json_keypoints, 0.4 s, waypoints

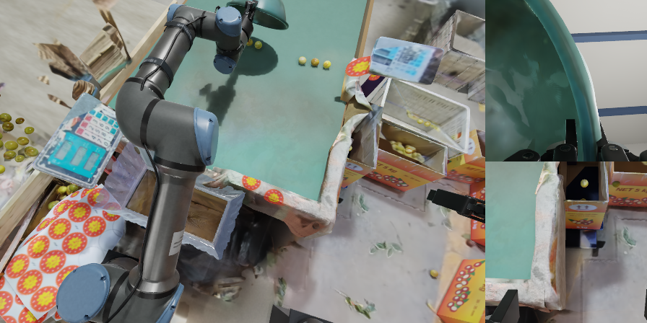R 377 -367 826, 49 1 -87, -3 -100 -2, 87. L 1036 198 663, 100 -6 7, -8 -3 100, 12. Camera 146 36 1240, 40 3 -91, 28 -95 9
{"right": {"points": [318.0, -368.1, 930.7, 378.5, -313.6, 827.5, 375.6, -421.0, 825.0]}, "left": {"points": [916.9, 204.6, 654.5, 1035.2, 197.2, 679.4, 1037.6, 198.2, 647.4]}}

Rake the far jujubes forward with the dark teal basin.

{"left": {"points": [917.4, 205.5, 652.1, 1036.2, 198.3, 670.9, 1037.7, 198.8, 650.9]}}
